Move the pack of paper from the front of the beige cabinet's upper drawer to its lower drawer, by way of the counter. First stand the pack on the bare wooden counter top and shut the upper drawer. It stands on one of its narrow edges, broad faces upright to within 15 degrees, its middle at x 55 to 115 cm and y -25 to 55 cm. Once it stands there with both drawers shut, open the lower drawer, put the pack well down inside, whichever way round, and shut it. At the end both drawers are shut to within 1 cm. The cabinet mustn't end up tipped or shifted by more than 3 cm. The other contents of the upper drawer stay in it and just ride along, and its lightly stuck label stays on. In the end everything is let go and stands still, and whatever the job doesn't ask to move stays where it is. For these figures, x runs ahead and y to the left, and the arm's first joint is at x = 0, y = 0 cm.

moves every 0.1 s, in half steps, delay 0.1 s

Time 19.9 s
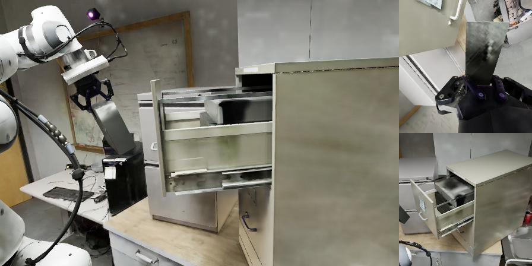C513 R415530471524592531419537454056e401514342

R491584540497488511490
R491570533497490511490
R492574535497490511490
R491576537497490511490
R491584540498488513490
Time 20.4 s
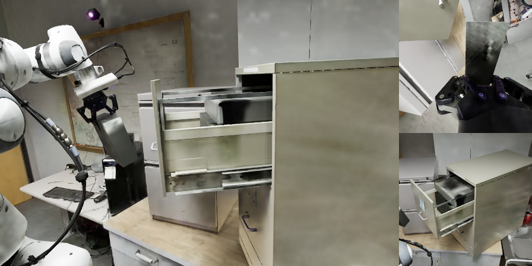C513 R414543478518594529421531447056e403513344

R492570530497492511490
R493574532497492511490
R493576532497492511490
R491582537495490512490
R493568527497492511490
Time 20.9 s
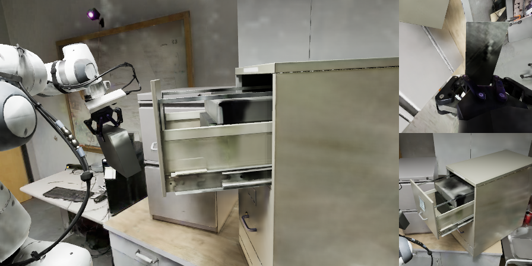C513 R413557486511595528423526442056e404512350

R492572530497494511490
R493574532497494511490
R492580535495492512490
R492566526497494511490
R494570526497494511490
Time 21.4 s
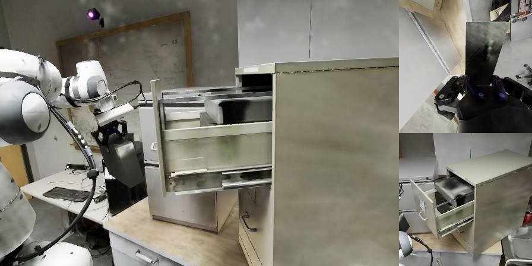C513 R413570494506597525425521437056e406512358

R494572529497496511490
R495578531495494512490
R492564523496496509490
R493568525494496510490
R493570527494496510490
